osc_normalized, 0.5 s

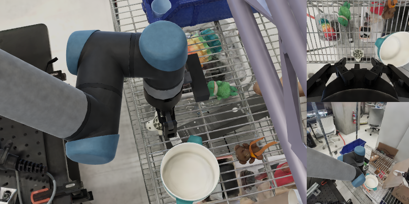R 563 -1 71, 1 -1 -100, 4 -100 1, 85. Camera 483 -336 912, 7 40 -91, 98 -18 0

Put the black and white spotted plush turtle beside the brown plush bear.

[-0.002, 0.000, 0.006, 0.000, -0.001, -0.003, -1.00]
